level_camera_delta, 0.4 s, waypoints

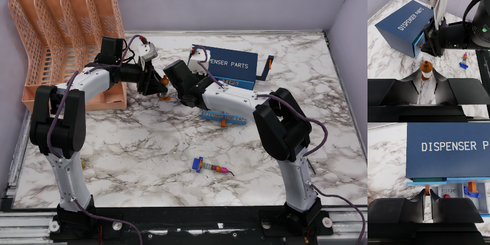R 43 839 617, 15 57 81, 98 0 -18, 14. L -62 789 590, 94 30 14, 21 -22 -95, 28. Camera 917, 1 87 50, 100 -1 0

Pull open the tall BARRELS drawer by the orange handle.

R489501436499500501486 L500500500500500500472
